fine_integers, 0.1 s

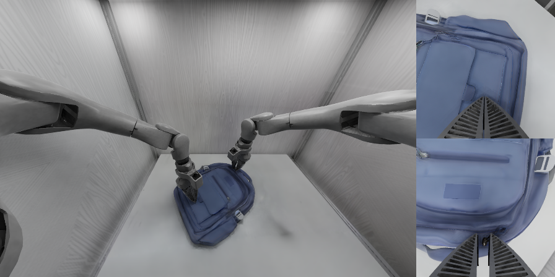R 566 -151 102, 13 8 -99, 82 56 15, 18. L 371 98 87, -16 -14 -98, -70 72 1, 0. Base. Camera 44 26 675, 84 0 -55, -1 -100 0
56600,-15143,10245,14300,27045,1928,1794,37092,9818,8656,11096,-27222,1063,0,0,0,0

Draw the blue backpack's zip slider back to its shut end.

55642,-15822,10184,14788,26837,1919,1775,37082,10112,8234,11095,-27227,985,0,-1,0,-6
